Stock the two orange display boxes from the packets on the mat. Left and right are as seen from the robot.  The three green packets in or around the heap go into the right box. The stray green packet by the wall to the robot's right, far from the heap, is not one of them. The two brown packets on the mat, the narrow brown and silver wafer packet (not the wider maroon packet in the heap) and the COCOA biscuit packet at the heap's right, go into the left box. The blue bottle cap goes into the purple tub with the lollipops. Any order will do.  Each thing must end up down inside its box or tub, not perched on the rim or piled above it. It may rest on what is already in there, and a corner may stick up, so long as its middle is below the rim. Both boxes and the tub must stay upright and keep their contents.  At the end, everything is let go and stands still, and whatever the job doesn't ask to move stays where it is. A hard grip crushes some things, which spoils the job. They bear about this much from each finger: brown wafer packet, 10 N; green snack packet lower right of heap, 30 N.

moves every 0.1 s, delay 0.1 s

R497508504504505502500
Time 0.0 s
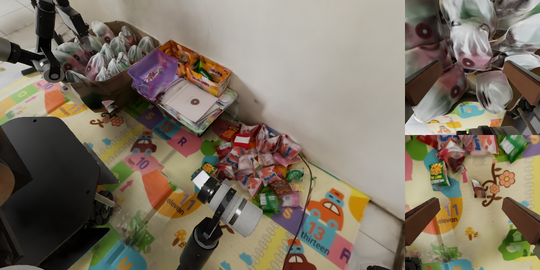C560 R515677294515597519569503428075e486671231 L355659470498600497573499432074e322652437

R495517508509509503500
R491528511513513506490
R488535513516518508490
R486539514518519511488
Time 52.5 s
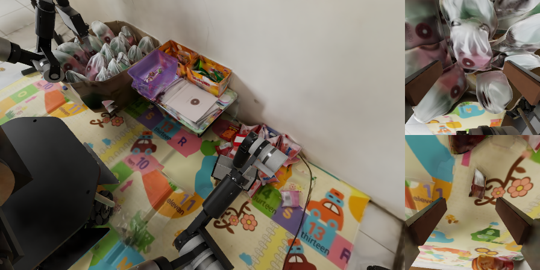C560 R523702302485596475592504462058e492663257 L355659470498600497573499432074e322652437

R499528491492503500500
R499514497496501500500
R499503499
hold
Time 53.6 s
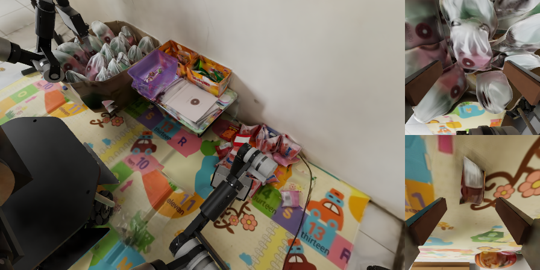C560 R522719296485593466591500458058e488666254 L355659470498600497573499432074e322652437

R494527489
R495520492
R497515494
R497512495
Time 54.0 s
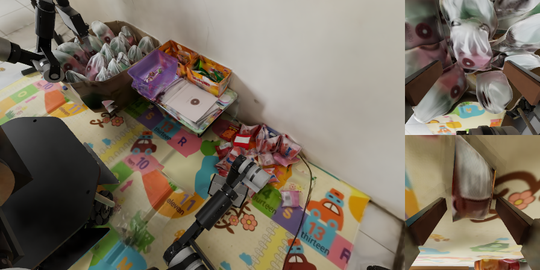C560 R520730292485593466591500459058e484670249 L355659470498600497573499432074e322652437

R498506497500500500495
R500501499500500500495
R500500500500500500495
R500500500500500500495
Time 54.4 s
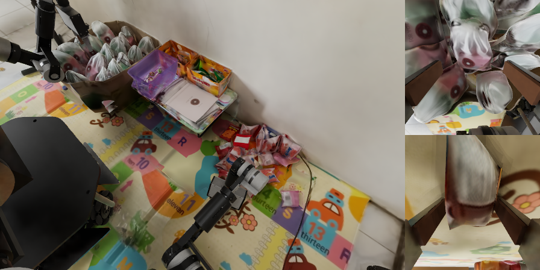C560 R519732291485593466591500459055e483671248 L355659470498600497573499432074e322652437

R500500500500500500495
R500500500500500500495
R500500500500500500495
R500500500500500500495
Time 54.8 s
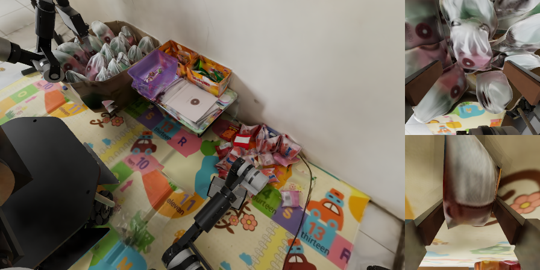C560 R519732291485593466591500459049e483671248 L355659470498600497573499432074e322652437

R500500500500500500495
R500500500500500500495
R500500500500500500495
R500500500500500500495
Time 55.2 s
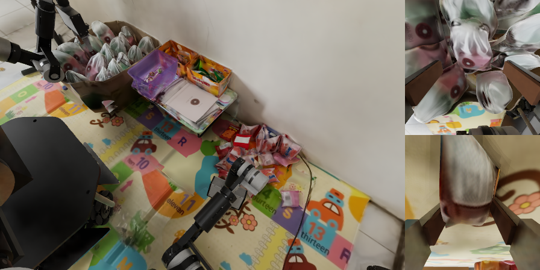C560 R519732291485593466591500459044e483671248 L355659470498600497573499432074e322652437

R500500500500500500495
R500500500500500500495
hold
hold
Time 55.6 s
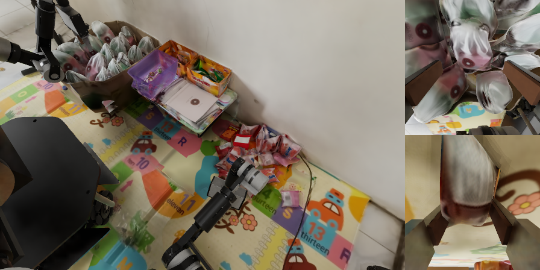C560 R519732291485593466591500459039e483671248 L355659470498600497573499432074e322652437

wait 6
R501492501500500500495
R502484503500500500508
R507478508
R511473512500499501500
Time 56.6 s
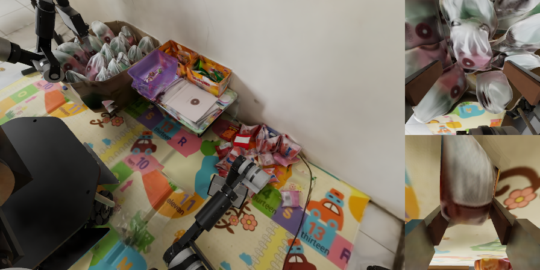C560 R520728292485593466591500459039e485669249 L355659470498600497573499432074e322652437

R515470516
R517470518
R515475515
R512479512
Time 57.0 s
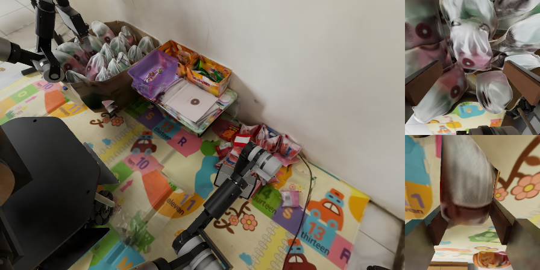C560 R526715299484593466591501459039e491664256 L355659470498600497573499432074e322652437

R506489507
R502498502
hold
hold
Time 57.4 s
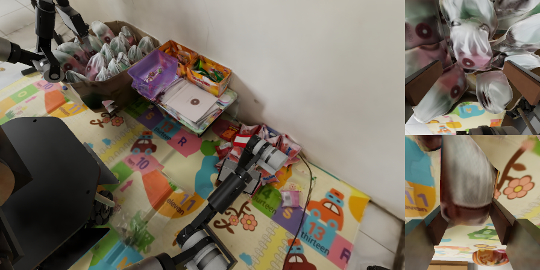C560 R529711301484593466591501459039e494661260 L355659470498600497573499432074e322652437

R496490510502499500500
R492480520506499500500
R489470531510499499500
R486462539513499499500
R485458543514499499500
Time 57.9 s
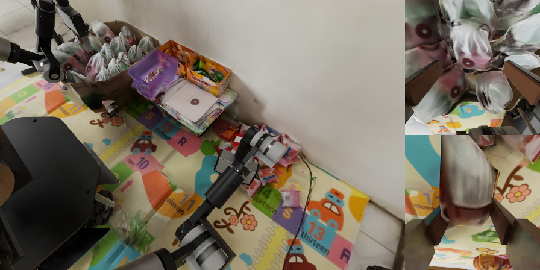C560 R524701311485596477592505461039e493659264 L355659470498600497573499432074e322652437

R484457544514498499500
R484457544515498499500
R484456544515499499500
R484456544514499499500
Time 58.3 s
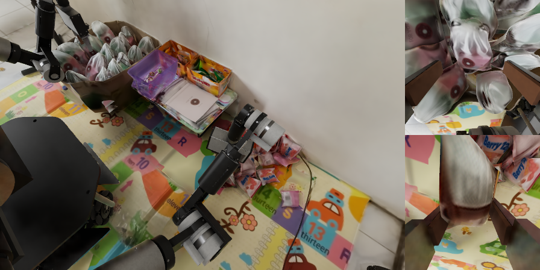C560 R517682331487599498593512465039e490655274 L355659470498600497573499432074e322652437

R484456544514498498500
R483458546515498498500
R482460547515498499500
R481463549515498499500
